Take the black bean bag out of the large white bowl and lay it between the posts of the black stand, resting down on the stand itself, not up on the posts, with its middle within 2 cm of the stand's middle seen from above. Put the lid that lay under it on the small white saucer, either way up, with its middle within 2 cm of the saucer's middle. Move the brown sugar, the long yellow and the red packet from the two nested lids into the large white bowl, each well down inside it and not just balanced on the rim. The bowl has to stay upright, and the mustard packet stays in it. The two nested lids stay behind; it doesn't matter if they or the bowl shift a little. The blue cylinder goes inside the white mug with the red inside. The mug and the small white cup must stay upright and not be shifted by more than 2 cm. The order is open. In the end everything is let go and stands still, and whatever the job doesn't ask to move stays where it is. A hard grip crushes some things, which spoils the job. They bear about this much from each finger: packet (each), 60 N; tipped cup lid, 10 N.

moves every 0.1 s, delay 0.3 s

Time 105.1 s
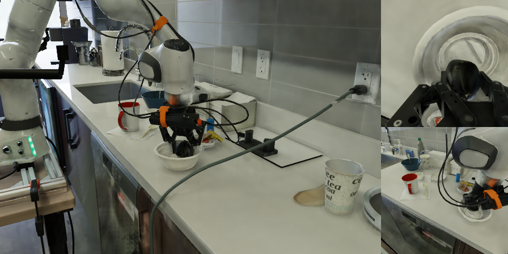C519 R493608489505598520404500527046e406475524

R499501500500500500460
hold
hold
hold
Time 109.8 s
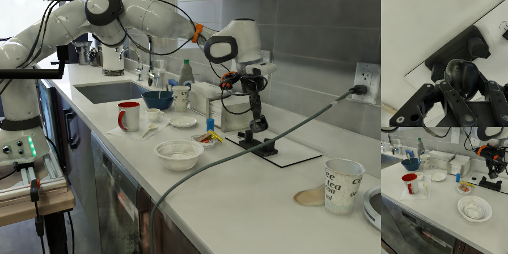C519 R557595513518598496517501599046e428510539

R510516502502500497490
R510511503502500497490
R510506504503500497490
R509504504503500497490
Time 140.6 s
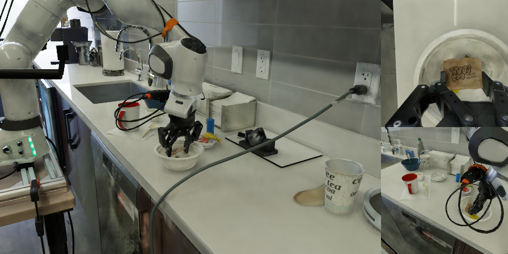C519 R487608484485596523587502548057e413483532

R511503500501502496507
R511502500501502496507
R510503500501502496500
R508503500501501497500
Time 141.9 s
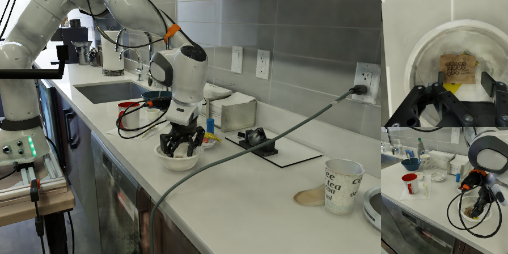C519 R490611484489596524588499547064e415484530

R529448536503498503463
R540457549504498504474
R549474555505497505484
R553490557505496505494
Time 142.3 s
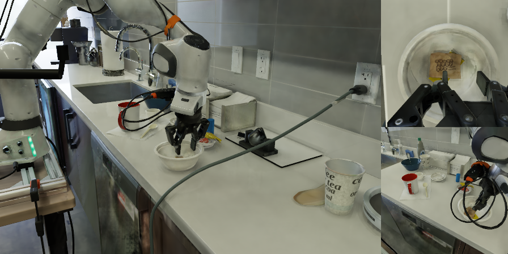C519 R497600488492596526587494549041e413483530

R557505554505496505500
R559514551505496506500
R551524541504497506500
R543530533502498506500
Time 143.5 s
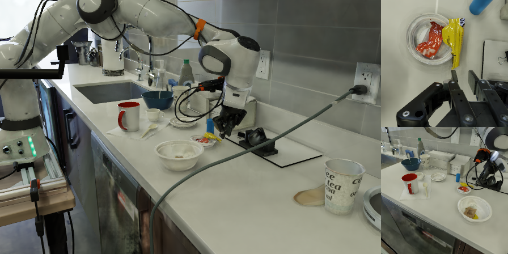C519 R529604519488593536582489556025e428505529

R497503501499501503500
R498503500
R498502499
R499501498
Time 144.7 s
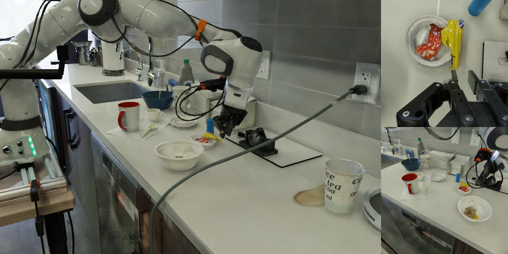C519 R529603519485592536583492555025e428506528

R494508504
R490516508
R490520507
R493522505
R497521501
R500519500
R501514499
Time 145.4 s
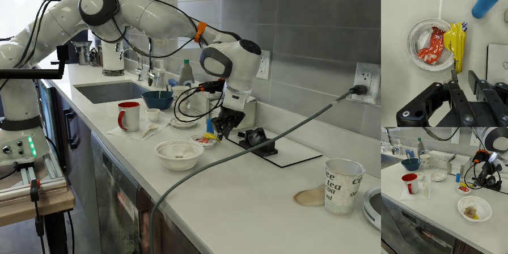C519 R526607521483592536583494555025e428507529

R502509501501499497500
R503506501501499497500
R503504502502499497500
R503504502502499497500
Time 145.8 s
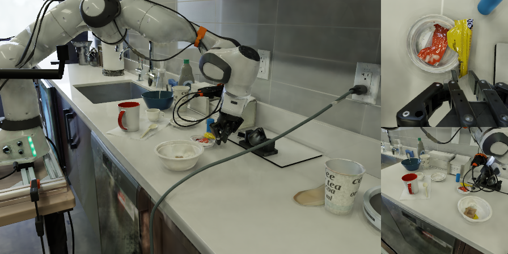C519 R525611521482592535583495555025e429508530

R503504502502499497500
R503503502501500497500
R502503502
hold
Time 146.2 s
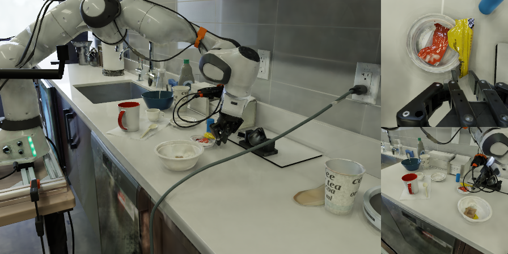C519 R526611521483592534583494556025e429508530

hold
R499497501
R499496501
R499496501
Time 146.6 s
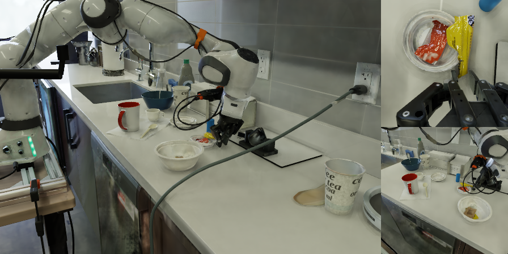C519 R526613521484593535582493556025e429508530

R499496501
R499497501
hold
hold
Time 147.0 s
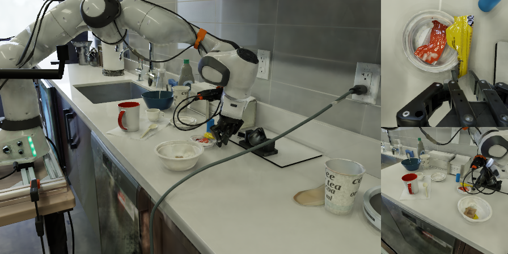C519 R526612521485592535583492556025e429508530

hold
hold
hold
hold
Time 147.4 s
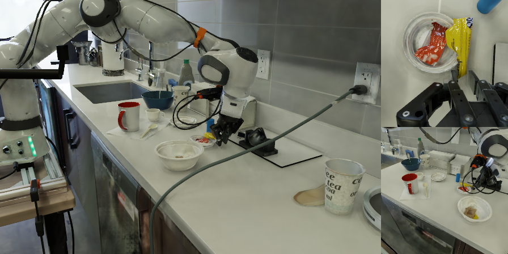C519 R526612521485592536583492555025e428507530

hold
R500500499500500500476
R500500499500500500476
R500500499500500500479
R500500499500500500487
R500500499500500500488
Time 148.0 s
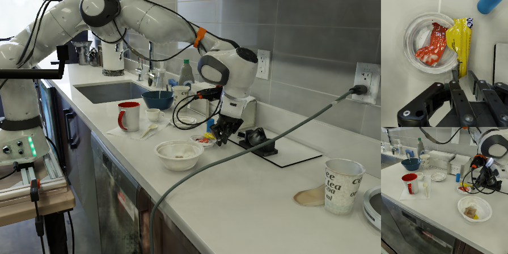C519 R526612521485592536583492555014e428507530

R500500499500500500488
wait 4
R500489500
R500477500
R494459490499500499490
R485446480
R469448460497500498490
R455455447496500496490
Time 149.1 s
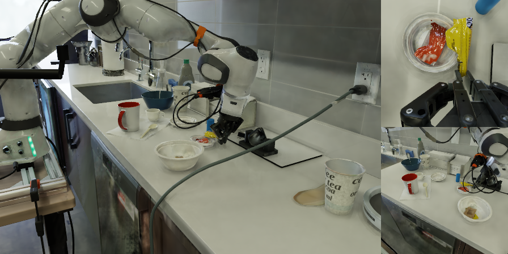C519 R527608521487592536583490555013e427504530

R445471437495500494490
R441485434494501493490
R439495435494501492490
R439499437494501492490
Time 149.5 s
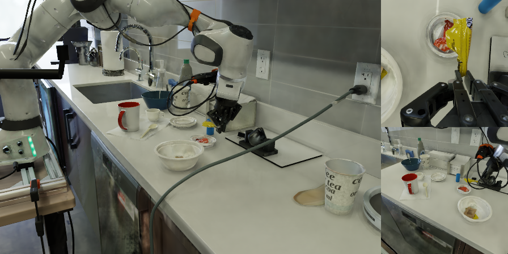C519 R521594506492594533583488555013e421493528

R446501445494500493490
R453500452495500494490
R467502468496500496490
R478504479497499498490
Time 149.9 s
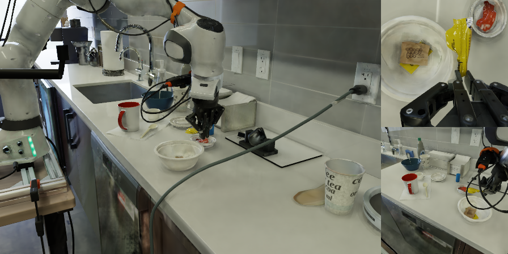C519 R505594484500596528582484554013e412481525

R489503489
R496500494
R500498495
R502496496
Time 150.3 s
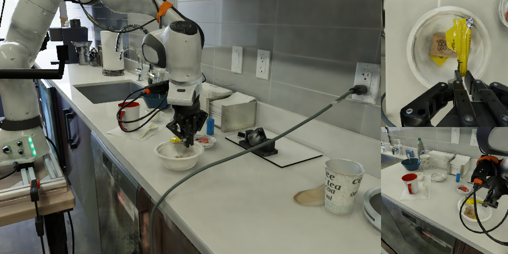C519 R496596477503597526582483555013e408477523

R502496496
R502496496
R502496497
R501496498
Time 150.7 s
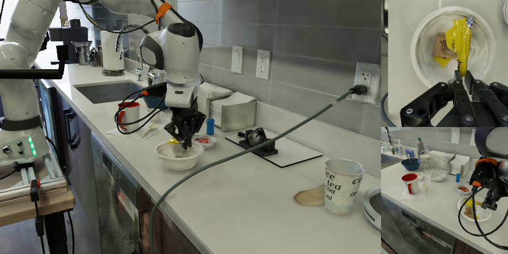C519 R495596476503597526582483555013e408477523

R501497499
R501498499
hold
hold
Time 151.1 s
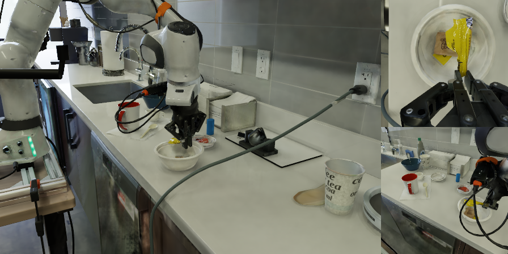C519 R496595476504597525581483556013e407476523

hold
hold
R500510499
R500519500
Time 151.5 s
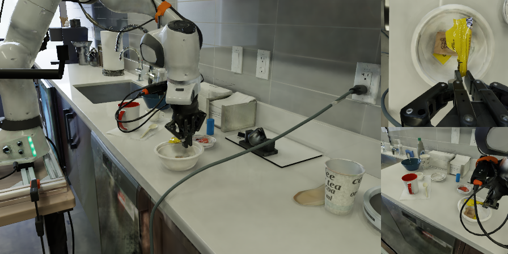C519 R496595475504597524581483556013e407476524

R500526500
R501531500
R503530501
R504528500
R505520499
R505514499502500498490
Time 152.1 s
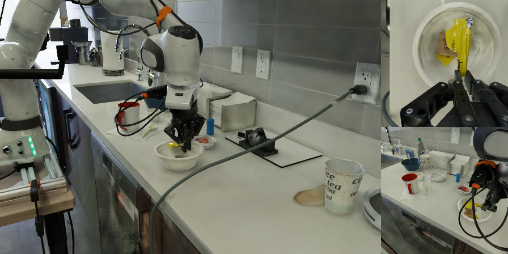C519 R495600476502597523582485556013e409478524

R505509499502500497514
R506506499502500497511
R505506500503500497511
R505506501503500497500
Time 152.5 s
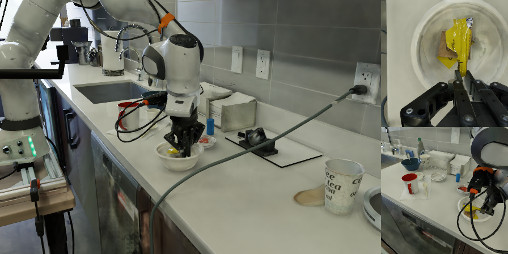C519 R495604475501597522582486555013e411480524

R504506500
R502505499
R502503499
R502501500
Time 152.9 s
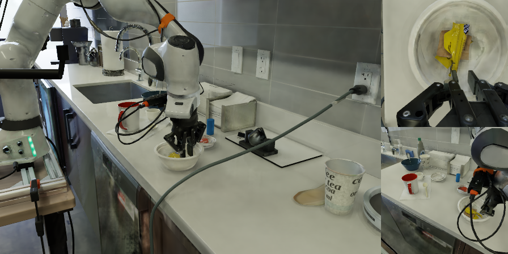C519 R496605476504597524582483555024e411480524

hold
hold
hold
hold
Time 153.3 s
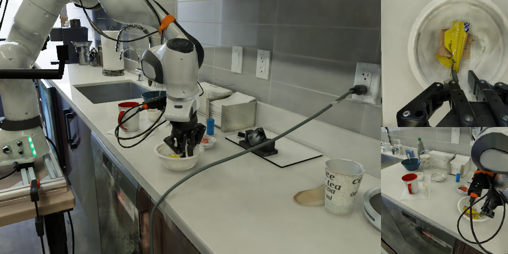C519 R496606475504597525582482555024e412480523

R500487501
R500475503
R506466523499503502515
R509460543499506504515
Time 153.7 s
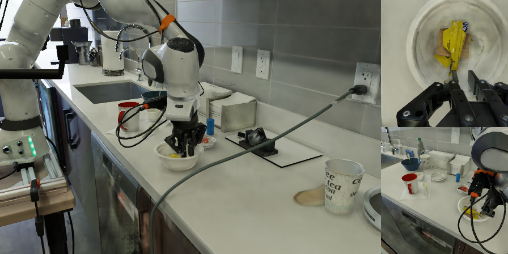C519 R496605475505597525582482555024e411480523

R514466570500511507513
R516474586500514509500
R516487591499517511500
R516496589498518512500
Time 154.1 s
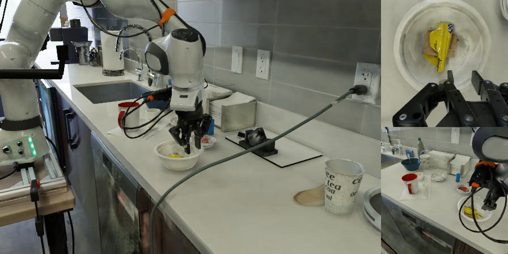C519 R502598484506597524584482551039e409478527

R513507575498516511500
R512516560498513510500
R506526533498509508500
R501531513498506506500
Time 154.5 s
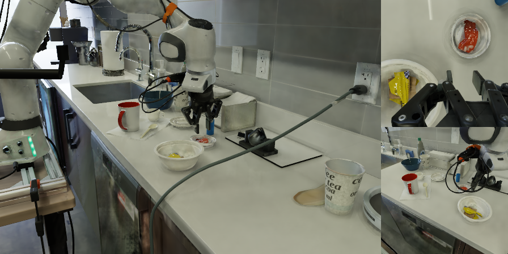C519 R510595513503597524592488537039e408478536

R499523500499504504500
R500512496499504502500
R501502497500503501500
R502497499
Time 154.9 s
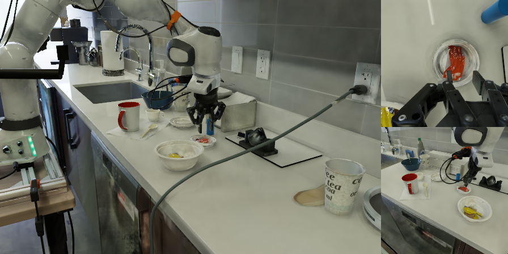C519 R511603522499598522594494533039e410482541

R501496500
R500497501
R499498501
R498498502
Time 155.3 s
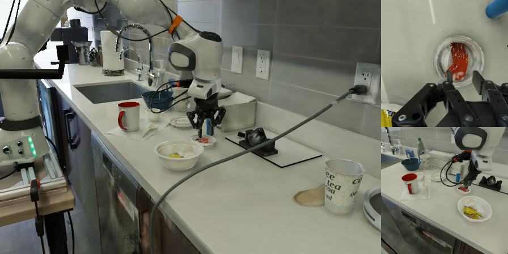C519 R512604521499598521595494532039e412484541

R498499502
R498499501
R498498501
R498498500
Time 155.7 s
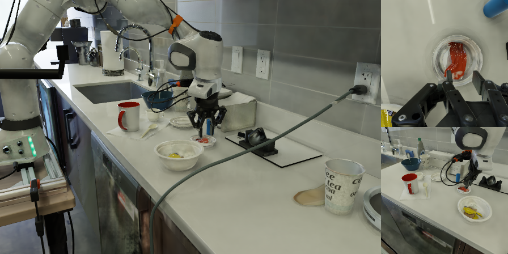C519 R512604521499598521595495530039e412484541

R498498501
R498498501
R498498501
R498498501
R499499500
hold
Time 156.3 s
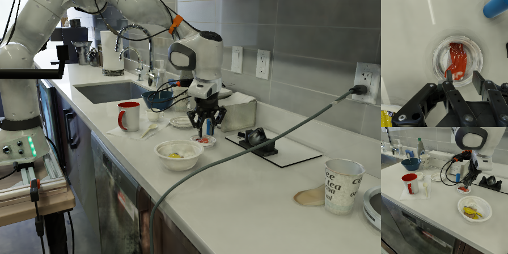C519 R512604521498598522595495530039e412484541

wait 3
R496503508499495500500
R494506516499489500500
R493513518499487500500
R493519516499487500500
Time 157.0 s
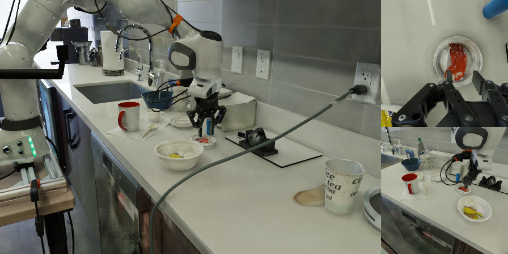C519 R512604522498597522595495530039e412484541

R495520508499490500500
R497521500498493500500
R499521495498496499500
R501520493498497499500
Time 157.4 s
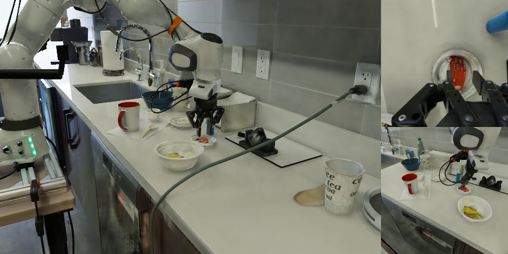C519 R510606529495597523592495540039e412484542

R502516493498498498500
R504513494498498498500
R505511495498498497500
R505509496498499497500
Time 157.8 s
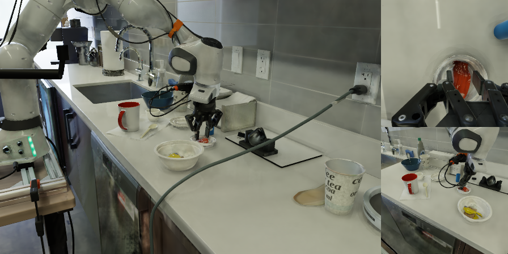C519 R509610529493597523591497542039e413485542

R505509495498499497500
R505509495498499497500
R504509496
R502507498
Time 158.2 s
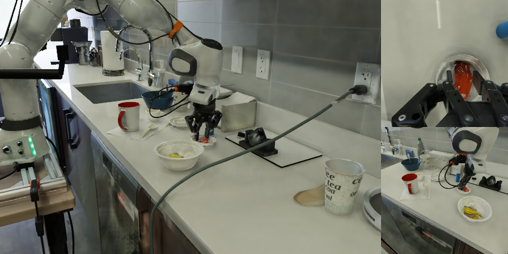C519 R509610528494597523591496542039e413486542

R501504500
hold
R500499502
hold
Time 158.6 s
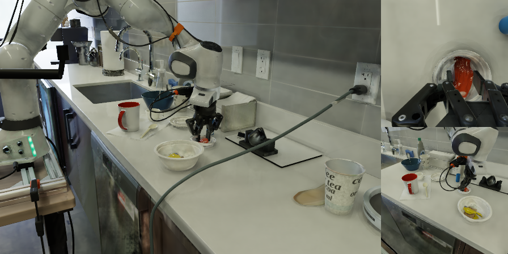C519 R510613527495598521590495543039e414487542

hold
hold
hold
hold
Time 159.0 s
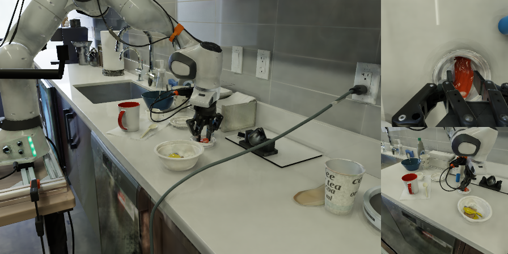C519 R510612527495598521590495543039e414487543

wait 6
R500499500500500500462
R500499500500500500462
R500499500500500500464
R500499501500500501472
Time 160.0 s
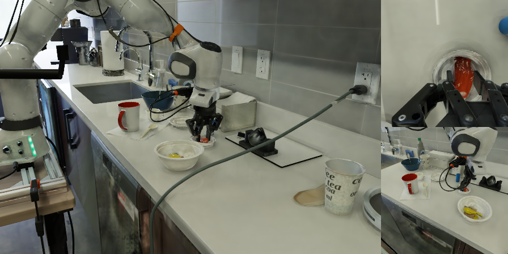C519 R510612527495598521590495543036e414487543

R500499501500500501473
R500499501500500501473
R500499501500500501473
hold
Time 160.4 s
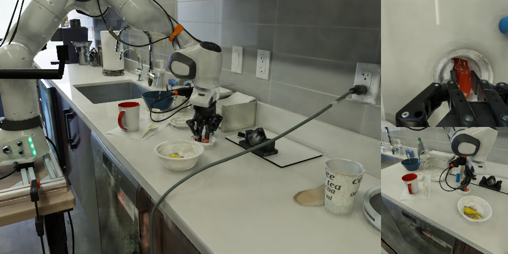C519 R510612527495598521590495543027e414486543

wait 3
R500487500
R500475499
R495459487
R491446476
R481450455500500501490
R471460439500500502490
R463477427
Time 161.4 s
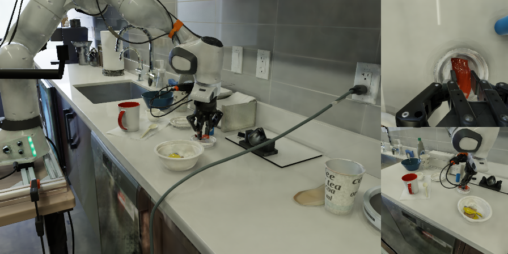C519 R510605525494598520590496544027e412484541

R460491423500499503490
R463500430501498503490
R467504439500498502490
R477507459
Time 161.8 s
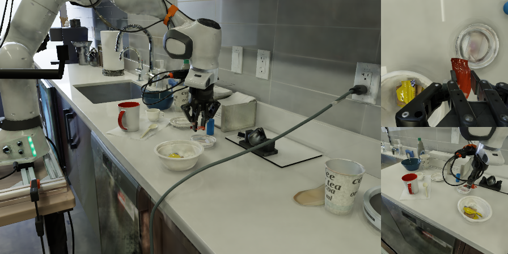C519 R503595505493598519591499542027e408478535

R484509475500497500490
R492507490500497500490
R496505496500497499490
R499503498500497499490
